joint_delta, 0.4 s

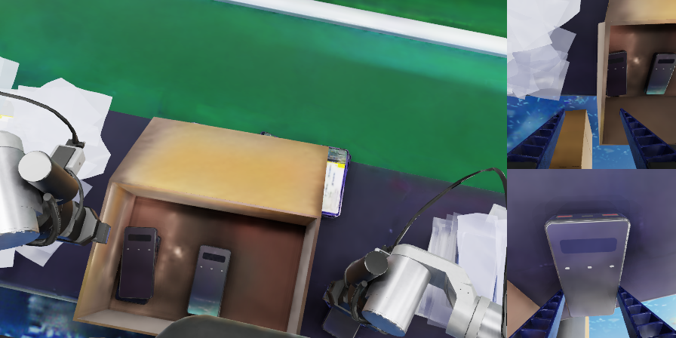R joints -42 -65 78 -121 -60 66 -2, 137 -210 21, -17 5 -98, -30 -95 1, 65. L joints -19 90 -16 -144 89 89 28, 180 282 227, -7 0 -100, 2 -100 0, 76. Camera 191 -9 1042, 18 4 -98, 21 -98 0

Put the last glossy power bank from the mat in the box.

R434406441351399569532486 L500500500500500500500501
